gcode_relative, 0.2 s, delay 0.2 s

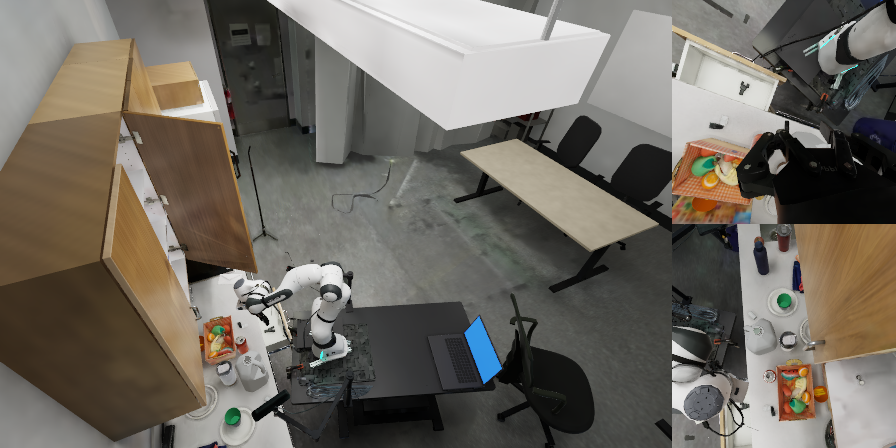R 326 -43 269, -27 6 -96, -62 75 22, 58. Camera -3 1060 2001, -6 -74 -67, -100 8 0

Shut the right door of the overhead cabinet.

G91 G1 X-13.1 Y-9.6 Z23.4 A0.4 B-4.1 C-1.3 S13.0
